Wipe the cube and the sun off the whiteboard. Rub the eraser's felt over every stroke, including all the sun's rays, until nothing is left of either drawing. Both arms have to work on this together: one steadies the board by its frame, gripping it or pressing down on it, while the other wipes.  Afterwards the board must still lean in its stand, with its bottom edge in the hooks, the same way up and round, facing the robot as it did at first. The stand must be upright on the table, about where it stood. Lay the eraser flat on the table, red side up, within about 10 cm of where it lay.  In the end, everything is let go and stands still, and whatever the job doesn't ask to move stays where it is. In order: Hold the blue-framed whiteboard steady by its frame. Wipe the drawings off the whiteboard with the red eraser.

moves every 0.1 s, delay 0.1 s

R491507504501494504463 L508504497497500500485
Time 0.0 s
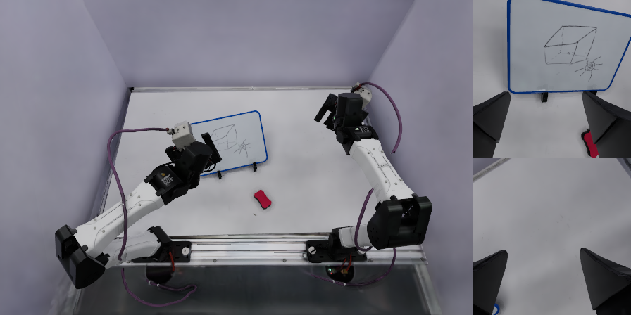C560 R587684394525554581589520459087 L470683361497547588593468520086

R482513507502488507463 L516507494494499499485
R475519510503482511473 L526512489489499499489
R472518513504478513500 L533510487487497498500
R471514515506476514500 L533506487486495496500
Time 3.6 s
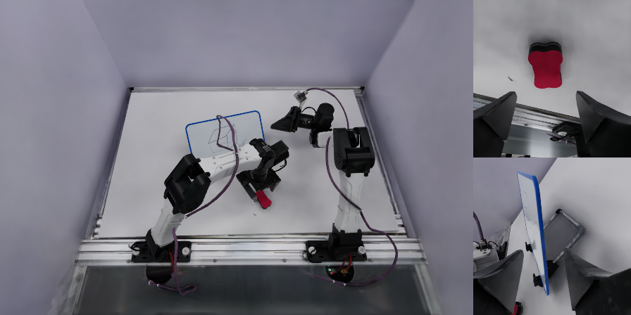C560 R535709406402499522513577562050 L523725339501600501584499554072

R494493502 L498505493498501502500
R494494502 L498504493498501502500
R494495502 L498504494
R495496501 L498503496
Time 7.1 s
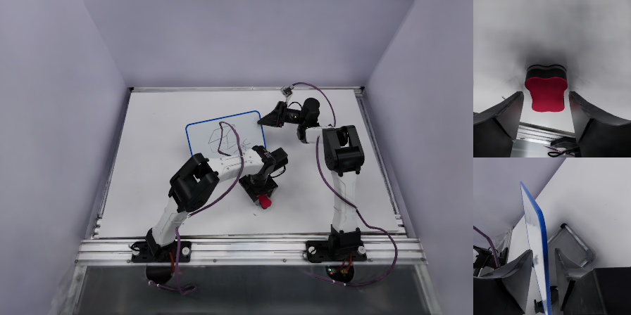C560 R522706410402497519511576564028 L524735338499600499583502556055

hold
hold
hold
R500500499500500500471 L500500500500501500460
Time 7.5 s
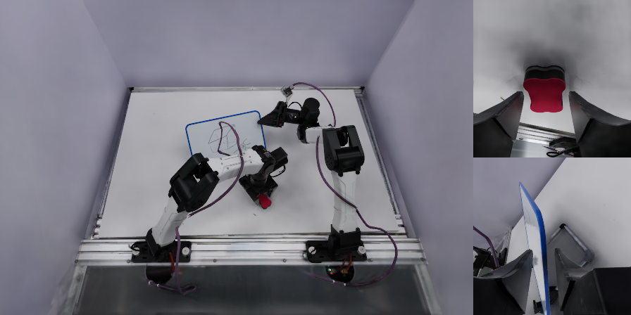C560 R522706410402497520511576564028 L524735338499600499583501556055

R500500499500500500471 L500500500500501500460
R500500499500500500482 L500500499500501500460
R500500499500500500493 L500500500500500500473
R500500499500500500493 L500500500500500500473
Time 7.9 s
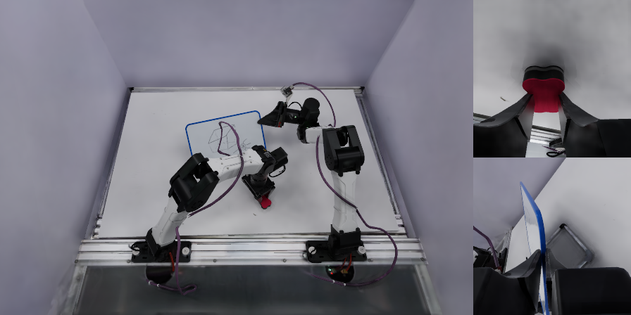C560 R522706410402497520511576564008 L524735338499600499583501556028

R500500499500500500493 L500500500500500500473
L497488506501501501490
L495477513502501501490
L491467524506503503490
L489461533509506504490
L484461537512508506490
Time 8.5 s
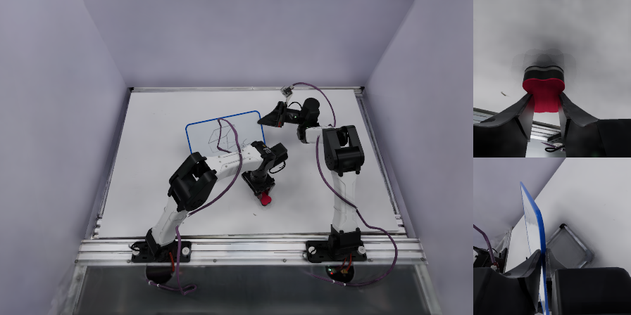C560 R522706410402497520511576564008 L524731341500600500583500556028

L479465538514509509490
L476469539515510511490
L476472538515510511490
L476473540517511512490
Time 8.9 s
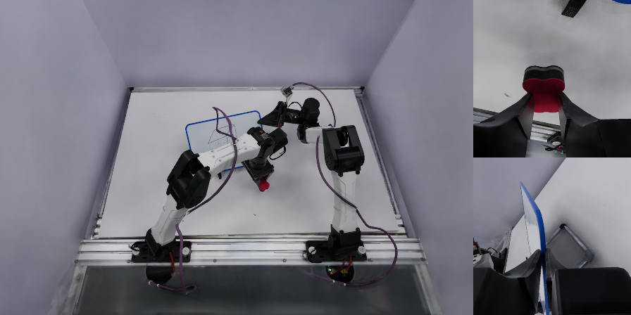C560 R522706410402497520511576564008 L521720354497599514586496550028

L476473542518512512490
L479475539517511512490
L479474542518511511490
L478473545519511512490
